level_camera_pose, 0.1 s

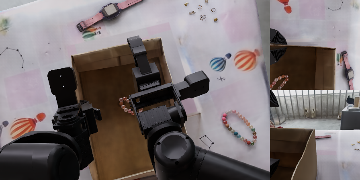R -4 847 366, -26 44 86, 13 90 -42, 94. L -133 864 225, -9 87 49, 98 -1 21, 4. Camera 966, 0 96 30, 100 0 0
R499712342474544586513590458094 L467716306491587549598499521004

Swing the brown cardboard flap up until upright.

R499712341474543586513590459094 L466716306490587549598499521000
